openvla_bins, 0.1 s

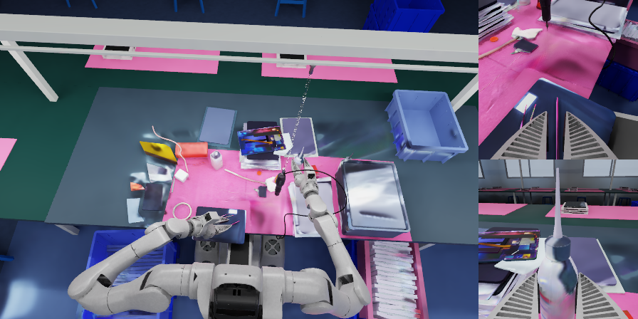R 306 9 1491, -8 -64 77, 100 -7 5, 50. L -57 304 1370, 62 10 78, 43 78 -45, 21. Camera 1400, 1 -50 -87

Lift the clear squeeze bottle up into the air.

128 127 127 128 128 128 19 128 128 128 128 128 128 50
